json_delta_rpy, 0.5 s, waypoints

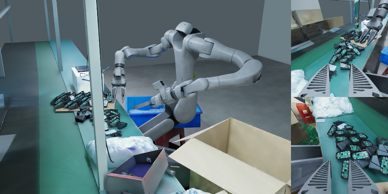R 393 -179 92, 23 60 -77, 93 -35 0, 53. L 359 156 172, 60 -66 -46, -78 -61 -13, 63. Camera 883 1682 818, -33 -88 -34, -94 35 0

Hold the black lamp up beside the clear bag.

{"right": {"position": {"x": -0.2, "y": -46.7, "z": -24.2}, "rotation": {"roll": 0.1, "pitch": 0.3, "yaw": -7.0}, "grip": 0.45}, "left": {"position": {"x": 0.3, "y": 0.0, "z": 0.4}, "rotation": {"roll": -0.1, "pitch": 0.0, "yaw": 0.0}, "grip": 0.54}}
